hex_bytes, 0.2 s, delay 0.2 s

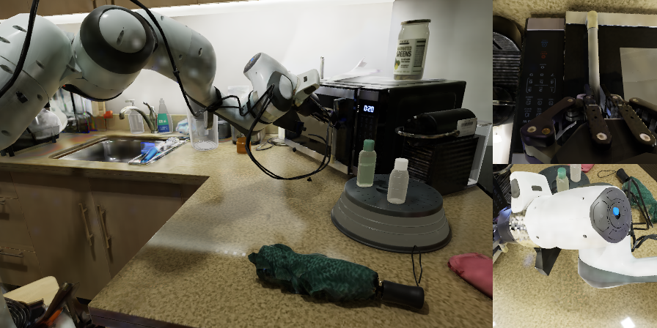R 271 210 935, 76 57 31, -39 1 92, 16. Camera 392, -1 33 94, 100 3 0

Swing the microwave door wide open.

8CF86C6DB834801817FFE
